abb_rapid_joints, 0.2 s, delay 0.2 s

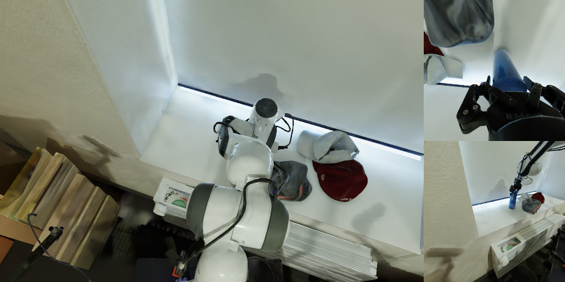R joints -16 22 0 -115 3 154 -9, 651 -181 167, 26 -4 -96, 17 99 0, 88. Camera 35 1 1278, 46 0 -89, 2 -100 1
MoveAbsJ [-16.2,22.4,0.4,-114.9,3.1,153.7,-8.9], vmax, fine, tool0;
g_MoveTo 87.6;

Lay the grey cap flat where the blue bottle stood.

MoveAbsJ [-18.5,12.7,0.3,-119.2,5.6,147.7,-11.8], vmax, fine, tool0;
